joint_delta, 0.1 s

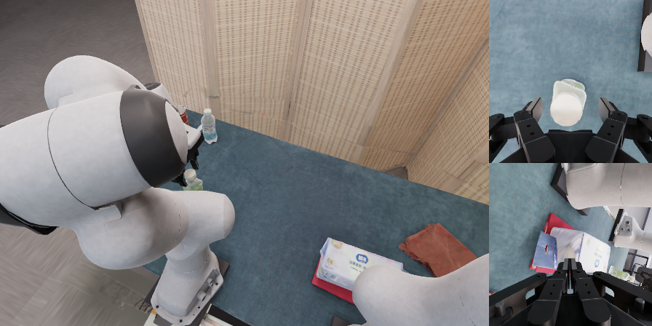R joints -25 1 -22 -143 16 95 49, 225 -393 184, -28 71 -64, -37 54 76, 1. L joints 27 -32 15 -173 -2 134 82, 222 395 156, 0 -21 -98, -100 -6 2, 69. Camera -196 -14 892, 57 28 -77, 44 -90 0

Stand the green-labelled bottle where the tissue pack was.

R500500500500500500500499 L496513509500492521509459
